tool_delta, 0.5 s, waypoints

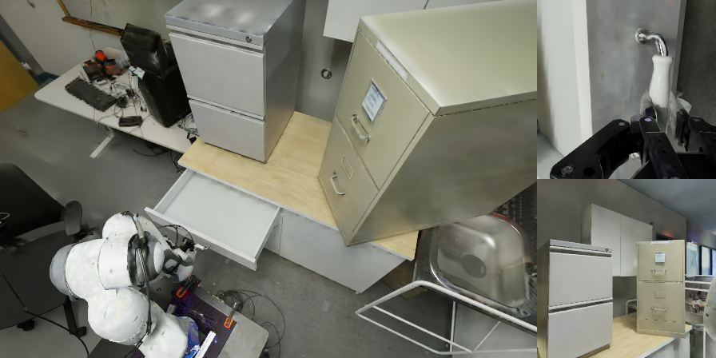R -349 1202 457, 29 71 64, -30 70 -64, 13. Camera 1116, 0 82 57, 100 0 0

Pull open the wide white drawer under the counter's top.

R503496503501501500523
